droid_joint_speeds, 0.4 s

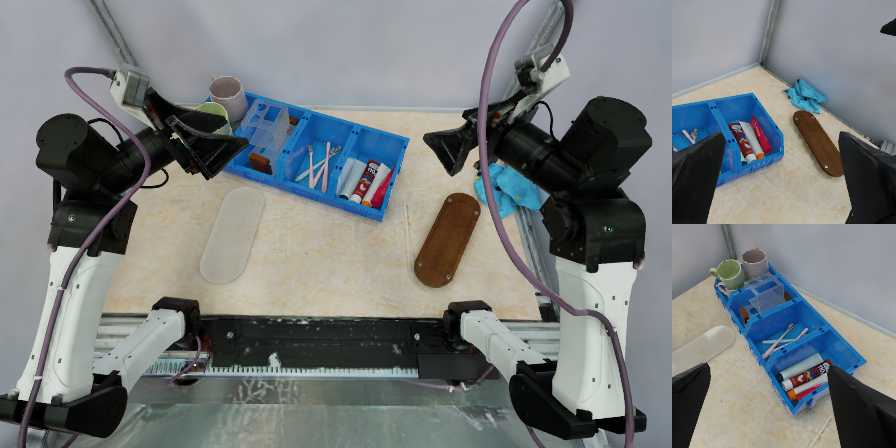R joints 6 50 88 -42 -33 0, 218 -195 478, 78 62 -7, 62 -79 -5, 85. L joints -6 45 64 -8 45 -24, 223 151 453, 62 -78 13, -77 -57 28, 83. Camera -184 -14 874, 49 -1 -87, 1 -100 2

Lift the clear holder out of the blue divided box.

[0.00, 0.00, 0.00, 0.00, 0.00, 0.00, 0.00, -0.15, 0.59, 0.11, -0.09, -0.47, 0.39, 0.25]
